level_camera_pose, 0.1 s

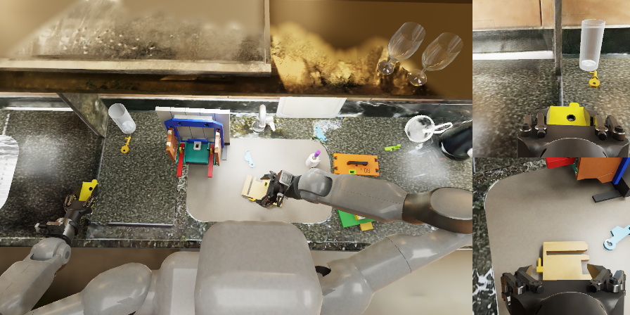R 100 1177 286, -48 86 15, 30 0 95, 89. L -519 1144 290, 4 48 88, 100 -1 -4, 55. Camera 1217, 1 94 33, 100 -1 0
R525794321452586515530500595089 L370786323504548588600499496055

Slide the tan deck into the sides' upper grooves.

R524798322452587515530500596089 L370786323504548588600499496042
